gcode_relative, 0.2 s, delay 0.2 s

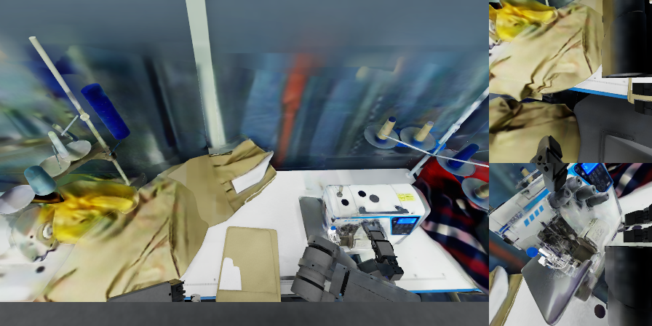R 302 -375 149, 96 -15 -22, 21 -7 98, 116, tips -104 -17 160, -175 -140 145, -155 -165 147, -51 -80 43, -35 -101 41. L 94 233 151, 17 51 -85, 86 -49 -12, 139, tips -106 17 159, -183 167 132, -160 190 133, -47 83 40, -29 104 40. Base. Camera 33 1 852, 65 0 -76, 0 -100 0

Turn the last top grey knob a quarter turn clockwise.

T1 G91 G1 X-0.8 Y2.6 Z-0.8 A0.2 B0.1 C-0.1 S113.6
T1 M100 (thumb) -1.4 1.6 0.4
T2 G91 G1 X0.0 Y0.0 Z0.0 A0.0 B0.0 C0.0 S137.9
